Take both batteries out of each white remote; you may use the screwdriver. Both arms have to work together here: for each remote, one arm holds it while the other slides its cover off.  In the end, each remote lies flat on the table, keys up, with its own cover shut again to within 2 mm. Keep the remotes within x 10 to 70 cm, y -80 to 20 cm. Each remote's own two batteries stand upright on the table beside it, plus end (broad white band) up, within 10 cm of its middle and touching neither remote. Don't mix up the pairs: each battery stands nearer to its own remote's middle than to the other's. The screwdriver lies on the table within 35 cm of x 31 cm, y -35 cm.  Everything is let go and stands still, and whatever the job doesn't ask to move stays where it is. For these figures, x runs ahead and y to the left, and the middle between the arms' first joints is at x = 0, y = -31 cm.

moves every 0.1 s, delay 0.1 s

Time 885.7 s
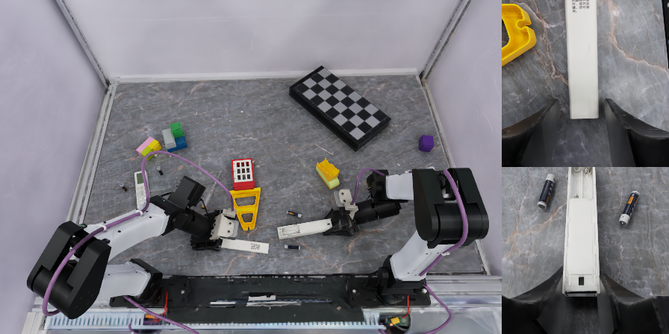C560 R535733334409539489489502599029 L468734329565575488482500402045

R503503504501500497490 L498503499
R503503504501500497490 L497503499
R503503504501500497490 L497503499
R503503504501500497490 L497503499
R503503504501500497490 L497503499
R502503504501500497490 L497503499499500502495
R502503504501500497490 L498503499499500502495
R503503504501500497490 L497503499500500502495
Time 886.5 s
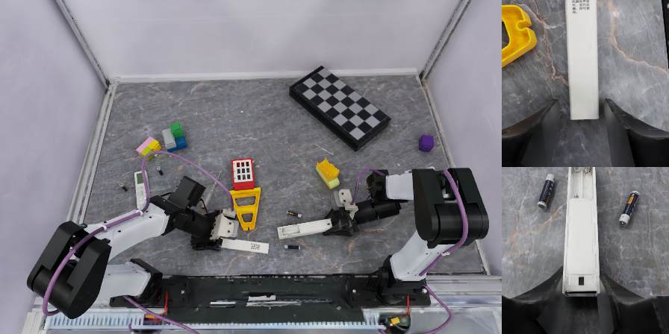C560 R535733334409539489489502599029 L469734328565575488482500402043

R503503505501500497490 L497503500500500502490
R503503505501500497490 L497503500500500502495
R503503504501500497490 L497503501501500502490
R503503505501500497490 L496503501501500503490
